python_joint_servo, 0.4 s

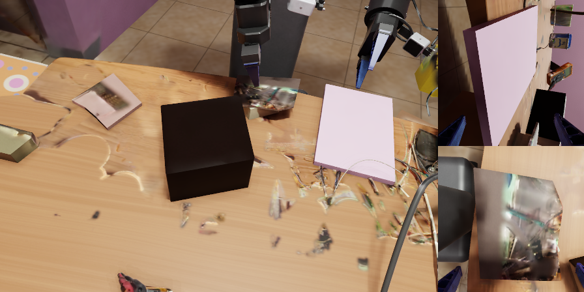R joints -26 -29 54 -124 -34 93 -112, 190 -28 104, -2 28 -96, 100 7 0, 103. L joints 42 22 -27 -74 11 -51 4, 99 215 44, 92 -16 -36, 35 -6 93, 82. Camera 722 -28 519, -60 -8 -79, -18 98 4
right.servo_j([-0.461, -0.514, 0.946, -2.158, -0.599, 1.623, -1.948])
right.gripper.move(0.103)
left.servo_j([0.735, 0.389, -0.471, -1.290, 0.198, -0.895, 0.068])
left.gripper.move(0.082)

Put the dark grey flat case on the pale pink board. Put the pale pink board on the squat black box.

right.servo_j([-0.424, -0.450, 1.027, -1.969, -0.490, 1.450, -1.984])
left.servo_j([0.643, 0.348, -0.466, -1.181, 0.201, -0.911, 0.062])
left.gripper.move(0.060)
